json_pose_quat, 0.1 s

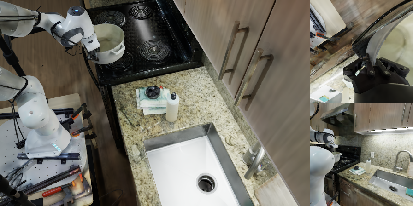R 292 331 185, 9 16 -98, 52 83 18, 7. Camera 312 -738 1149, 17 57 -80, 96 -28 0
{"arm": {"position": [0.292, 0.331, 0.185], "rotation": [0.023, 0.276, 0.957, 0.088], "gripper": 0.007}}

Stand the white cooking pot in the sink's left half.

{"arm": {"position": [0.296, 0.298, 0.190], "rotation": [0.023, 0.276, 0.957, 0.087], "gripper": 0.000}}
